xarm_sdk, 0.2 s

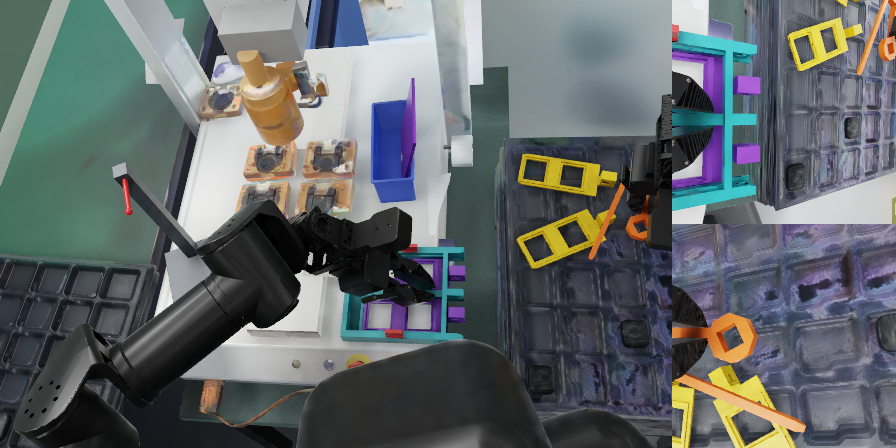R 412 -437 30, 13 -10 -99, 47 88 -3, 8. L 384 -76 38, -22 -59 -78, -93 36 -1, 11. Camera -1 -9 967, 50 3 -86, -25 -95 -18
right.set_servo_cartesian([411.9, -436.9, 29.7, -178.2, 9.4, 152.6])
right.set_gripper_position(74)
left.set_servo_cartesian([383.9, -76.2, 38.1, -179.0, -38.8, -111.8])
left.set_gripper_position(97)

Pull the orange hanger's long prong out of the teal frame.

right.set_servo_cartesian([361.2, -469.4, 16.3, -179.6, 8.9, 148.5])
right.set_gripper_position(0)
left.set_servo_cartesian([385.7, -75.9, 37.1, -178.8, -39.3, -111.6])
left.set_gripper_position(0)
